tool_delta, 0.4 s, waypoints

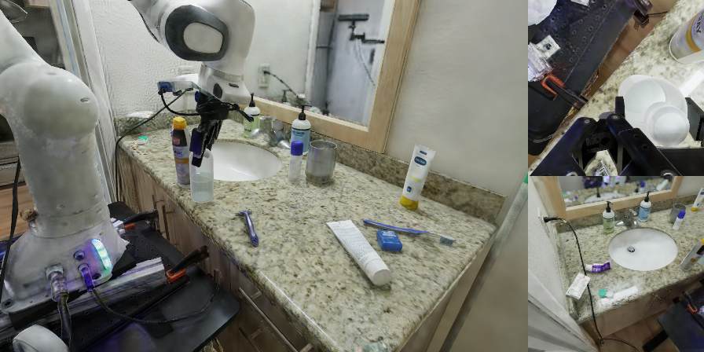R -146 264 637, -28 96 5, 17 0 98, 56. Camera 382, 1 44 90, 100 -3 0

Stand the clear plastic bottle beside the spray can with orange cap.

R500501504500496502461
